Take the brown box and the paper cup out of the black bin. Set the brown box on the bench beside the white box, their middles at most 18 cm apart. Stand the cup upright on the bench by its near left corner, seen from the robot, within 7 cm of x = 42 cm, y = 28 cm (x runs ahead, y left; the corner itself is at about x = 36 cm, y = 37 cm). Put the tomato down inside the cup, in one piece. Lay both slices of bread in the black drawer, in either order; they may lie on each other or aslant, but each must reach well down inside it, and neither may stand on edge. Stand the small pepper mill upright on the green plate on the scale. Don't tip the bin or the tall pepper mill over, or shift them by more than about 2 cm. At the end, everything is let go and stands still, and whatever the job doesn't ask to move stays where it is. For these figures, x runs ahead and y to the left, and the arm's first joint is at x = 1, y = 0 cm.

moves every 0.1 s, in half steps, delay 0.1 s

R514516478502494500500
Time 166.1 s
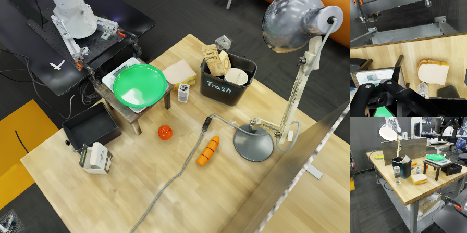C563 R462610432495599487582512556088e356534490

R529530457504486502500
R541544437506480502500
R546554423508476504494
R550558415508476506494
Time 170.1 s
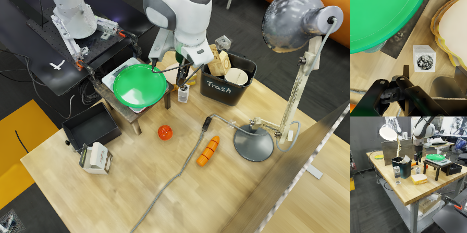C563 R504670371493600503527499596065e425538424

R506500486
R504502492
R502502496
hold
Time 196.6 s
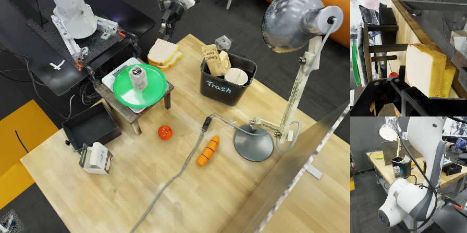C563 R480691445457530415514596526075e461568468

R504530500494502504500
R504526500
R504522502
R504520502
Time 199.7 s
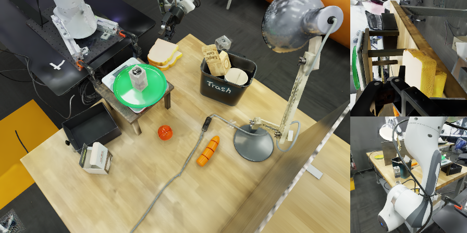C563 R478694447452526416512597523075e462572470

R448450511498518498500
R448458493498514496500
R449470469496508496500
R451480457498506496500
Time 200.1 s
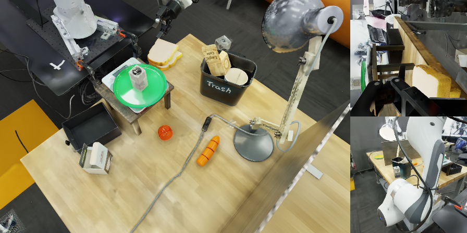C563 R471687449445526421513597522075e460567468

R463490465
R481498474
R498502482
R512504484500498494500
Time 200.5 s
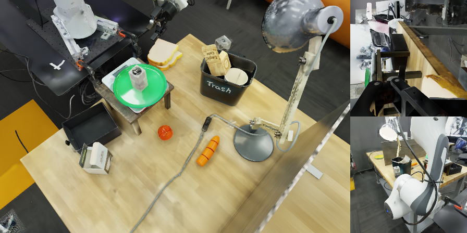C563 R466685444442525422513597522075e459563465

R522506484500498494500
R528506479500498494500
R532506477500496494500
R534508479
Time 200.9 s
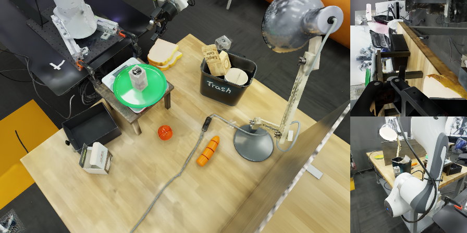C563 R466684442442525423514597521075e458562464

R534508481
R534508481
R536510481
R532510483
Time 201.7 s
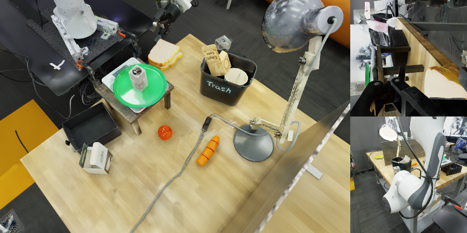C563 R471684439443526422515597521075e458562464

R510510498
R506510500
R502508500
R500506502
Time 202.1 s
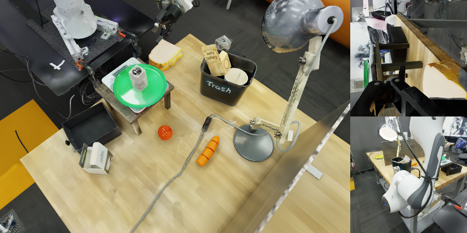C563 R472685439444527422516596522075e459563463

hold
hold
hold
hold
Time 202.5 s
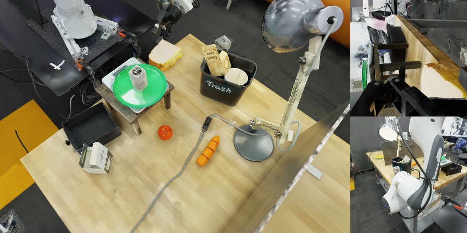C563 R472686439444527422515596522075e459564463

R498496500
R498496500
R498496500
R498496500
R498496500
R498496500
R498496500
R498496500
R498496500
R498496500
R498496500
R498496500
R498496500
R492500514498502500505
R487504526498502500505
R499524542
R511542554
R523560550
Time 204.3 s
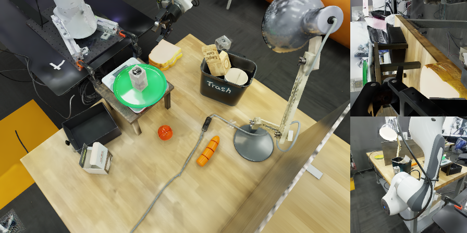C563 R472686441445527421515596522080e460564464

R533574541
R534570519498504502500
R536564499496506502500
R536542479496504502500
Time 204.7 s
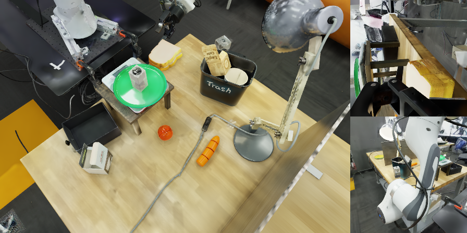C563 R476693446445528421516596523080e462571467

R537522467
R529512465
R519510468
R507512472
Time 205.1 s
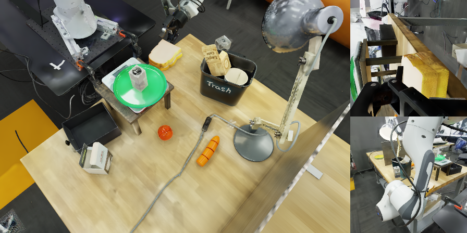C563 R480696442443527422517596522080e464575466

R502514476
R500516484500498504460
R500516490500498504460
R500514492500498504460
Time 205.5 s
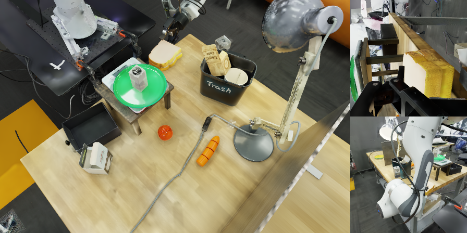C563 R480696440443526422516596521072e464575465

R502514494500498502460
R502514494500498502460
R504512494500498502460
R504514494502498502460
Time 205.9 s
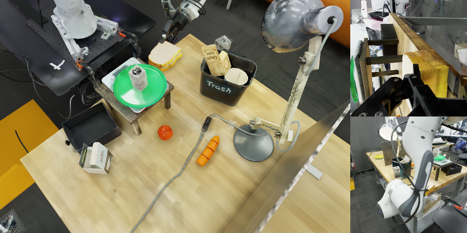C563 R480696439443526422516597520040e464576465

R504514498502498502460
R504514500502498502460
R504514502
R504512504
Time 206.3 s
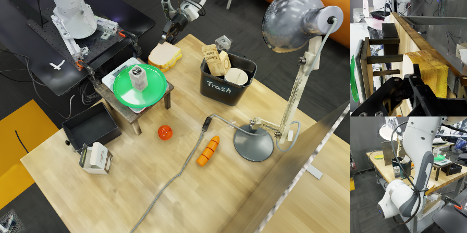C563 R479696438443525422515597520040e464576465

R506512504
R506512504
R506484504
R506458504
R512424500
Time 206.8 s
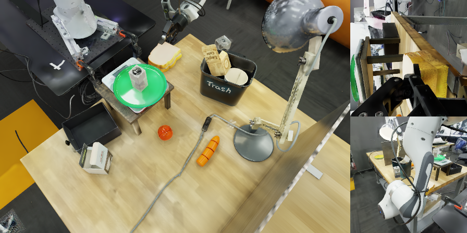C563 R479696438443524422514597520039e464576466

R514394496
R516366488
R514350482502502498463
R512342478502502498464
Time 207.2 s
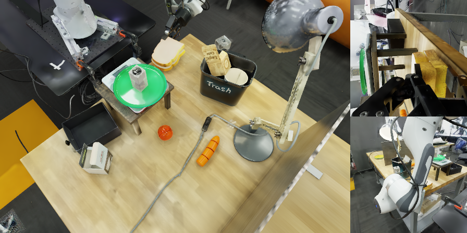C563 R484686437444525421514597521036e462569465

R507340474500504498464
R496380482500504498464
R486420490
R476456498
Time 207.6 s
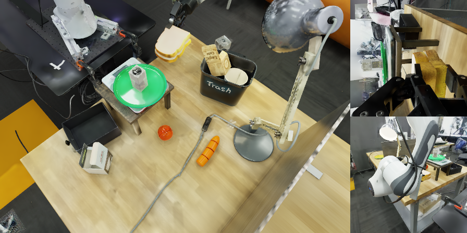C563 R489668434444526421515596522036e456558464

R472474503
R474480505
R480480504
R488482504
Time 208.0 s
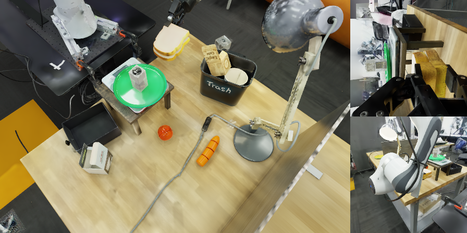C563 R487666433444526421513597522036e455556463

R494486504
R498492502
hold
hold
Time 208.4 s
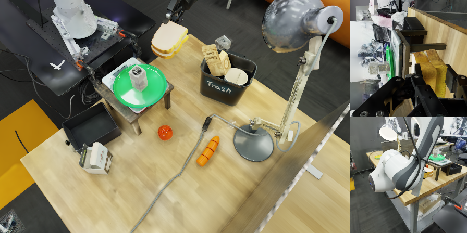C563 R486663434443526422515596522036e453554463

R500506500
R502506500
R502506500
R504506500
R504506500
R504506500
R504506500
R504506500
R504504500
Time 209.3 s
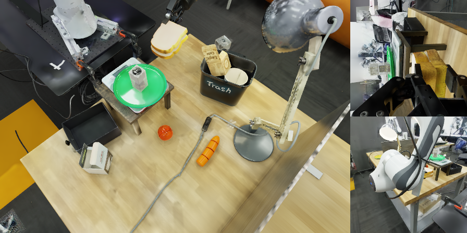C563 R485663434443526422515597521036e453554463

R504504500
R506502500
R506500500
R504500500
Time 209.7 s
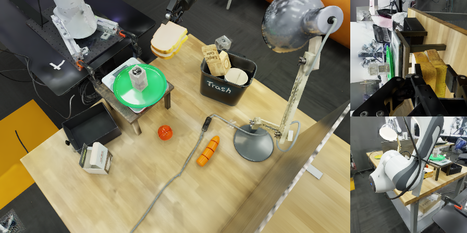C563 R485664434443526422515597521036e453554463

hold
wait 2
R486462482504502496490
R471422465510504490490
R455386447514506486490
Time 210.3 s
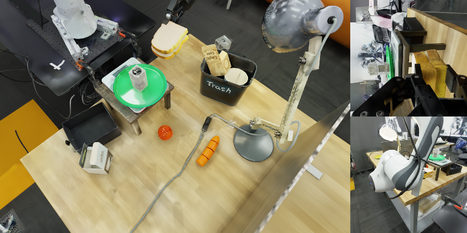C563 R486663433443526422516596521036e452552462

R441358439520508484490
R431350437524506482490
R425350439524504482490
R417364440524504482490
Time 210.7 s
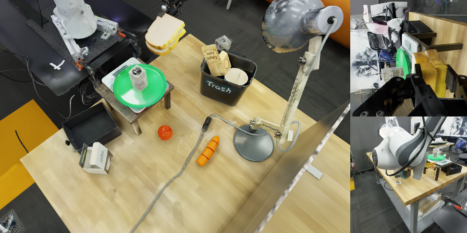C563 R482645424440535428524594525036e439539458

R413378438524504482490
R409396432522504482490
R406410426522502482490
R408430426522502482490
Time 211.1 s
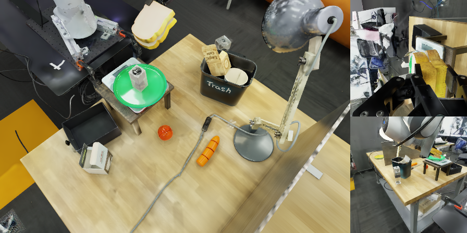C563 R473627414441546434534589532036e417526457

R411446430520502484490
R421462444518500486490
R425474445516500486490
R427484443516500486490
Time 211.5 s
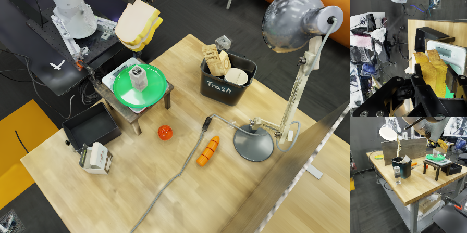C563 R463617403442555440541583536036e399521458

R429488443516500488490
R427492437516500488490
R427494433516500488490
R427498429514498488490
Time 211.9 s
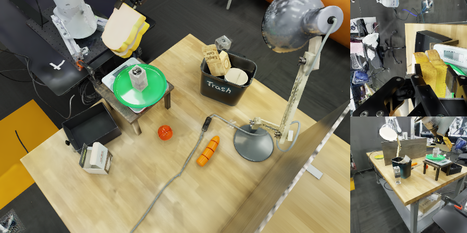C563 R454615394443562446548578540036e388520459

R427502427514498486490
R426504425512496486490
R431506429510496488490
R431510431510496488490
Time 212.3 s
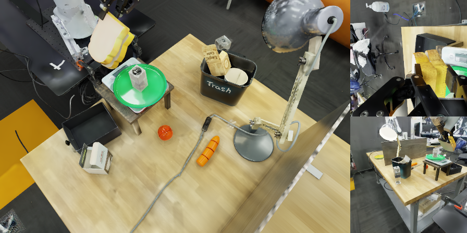C563 R445615383446569452554572543035e381521460

R433514431512496488490
R441516441512496488490
R441520439510496488490
R441524437510496490490
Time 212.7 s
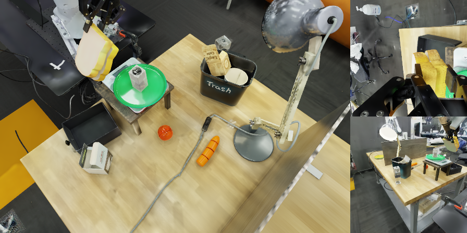C563 R436616372449575458560566545035e376521461

R439530435510496490490
R451526451508494492490
R453532451508494492490
R455540449508496492490
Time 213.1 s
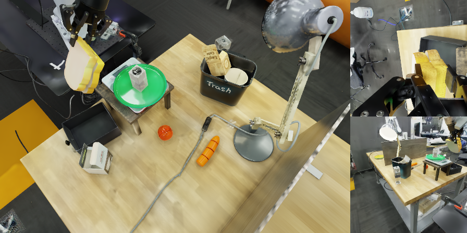C563 R427619363452579463564561546035e374521460

R451550443508496490490
R459544453508496494490
R459550451508496494490
R463556451508496494490
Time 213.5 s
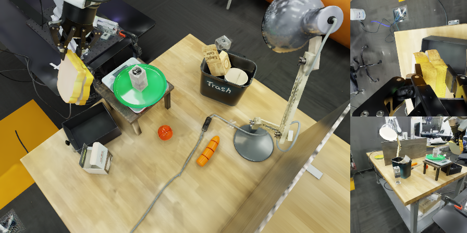C563 R420625356455583467569556547035e375521458

R459564443510496492490
R469550455508496494490
R471556455508496496490
R479556456506496496490
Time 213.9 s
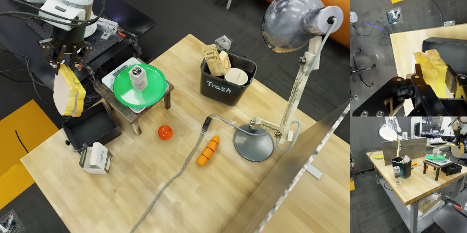C563 R414632349458586471572551548035e378521454

R481560456506494496490
R487548466506494496490
R493546474504494498490
R502542482502494498490
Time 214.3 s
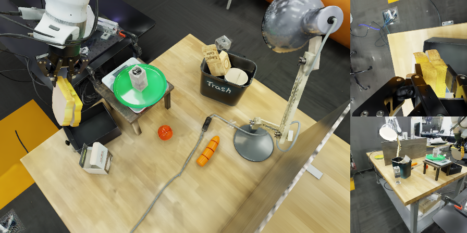C563 R410640344460588473573548548035e383521449

R506542486502494500490
R506538488
R504534488
R504528490
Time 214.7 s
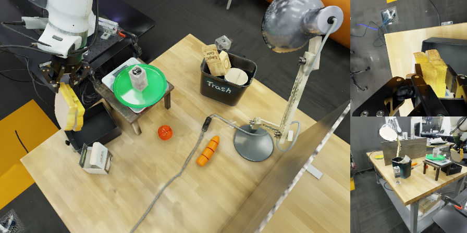C563 R410645343460588474572548550035e387521446

R504526490
R504524490
R502524490
R502520492
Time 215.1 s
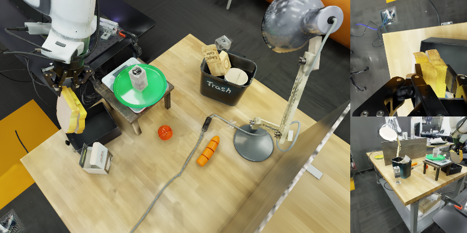C563 R411648342460588474572548550035e389521443

R502514494
R504508494
R504504496
R504504496
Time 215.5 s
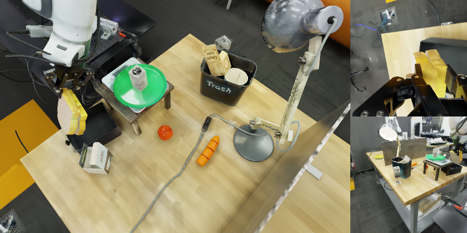C563 R411650342460588474572548550035e391522442

R502504498
hold
hold
hold
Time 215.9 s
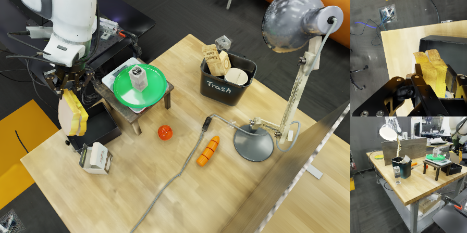C563 R411650341460588473572548551035e391522442

hold
R498500504
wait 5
R502522498
R502546496
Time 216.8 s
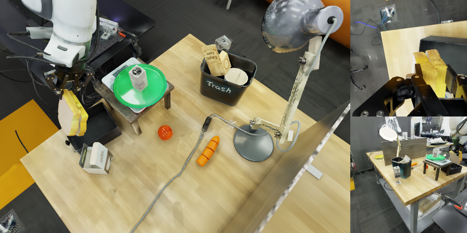C563 R411650341461588473572548551035e391522441

R500566494
R498578492
R498578490
R498574488
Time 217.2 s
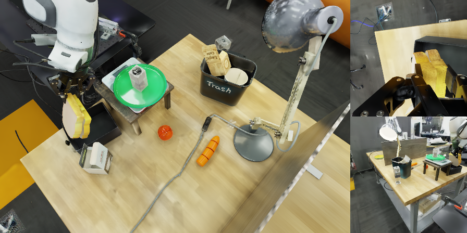C563 R411658341462588473572547551035e395523438

R496568486
R496564484
R494550484
R494536484
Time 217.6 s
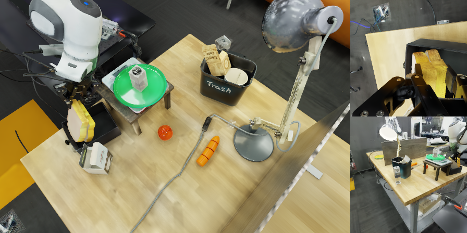C563 R411668342462589473572546551035e401525432

R492524482500500500514
R490518480502500498509
R492526484510500486520
R494534488520500478514
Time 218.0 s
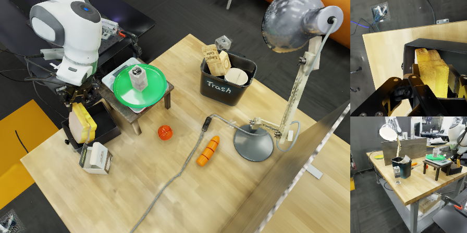C563 R410671341463589473573545551043e403527429

R498542492527500467522
R504546496529498463513
R510554500529496461524
R514558504529496461515
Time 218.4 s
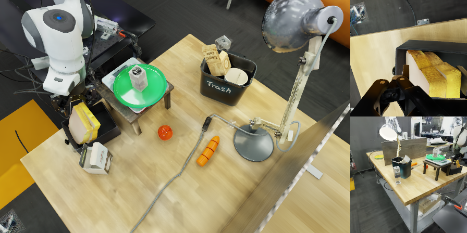C563 R409675340479596485580526554067e402528425

R518558506527496465520
R522556504523496468512
R526540501518496476506
R526526501514496484500
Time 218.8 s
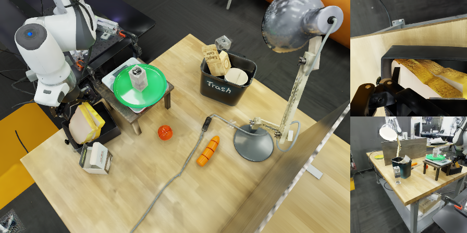C563 R410682342496600496583506556088e399530420

R526498501510496490500
R524474504508496494500
R520436504508496496500
R514402504508498496500
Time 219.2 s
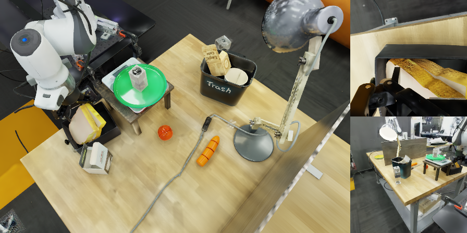C563 R411683342500600499582501557088e398531419

R512374506506498496500
R506356508504498498500
R502392512
R502432514
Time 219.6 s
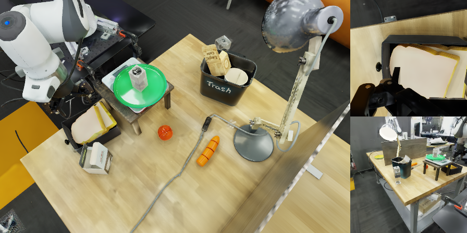C563 R412667340501600499582500557088e395526428

R502472516506500500500
R502498518508500500500
R502506518508500500500
R504506516508500500500
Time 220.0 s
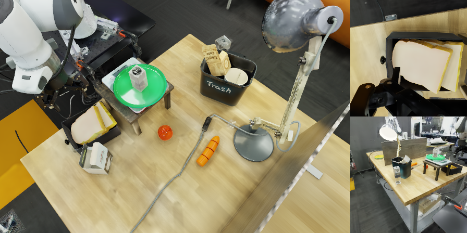C563 R412661340502600499582499557088e393524434

R504504510
R506502506
R506500500
R508500498
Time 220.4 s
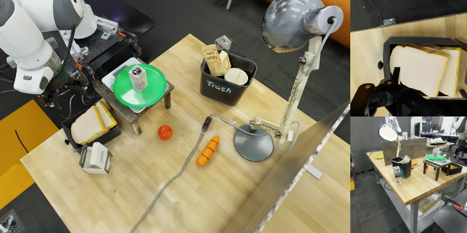C563 R412661342501600501582498557088e393524434

R508498496
R506498496
R506498496
R504500496
